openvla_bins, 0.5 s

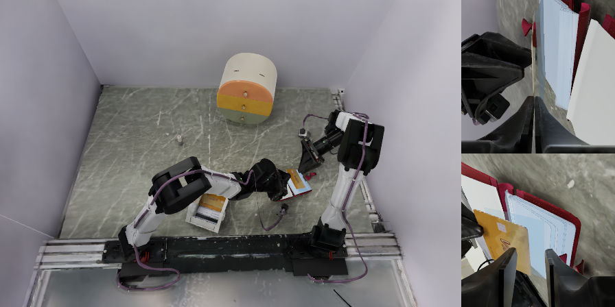R 274 62 1022, -77 53 35, 54 24 81, 27. L 214 89 981, 86 11 49, -46 58 67, 0. Camera 938, 4 -51 -86

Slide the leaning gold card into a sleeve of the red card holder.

127 128 128 128 128 128 76 128 128 128 128 128 128 0
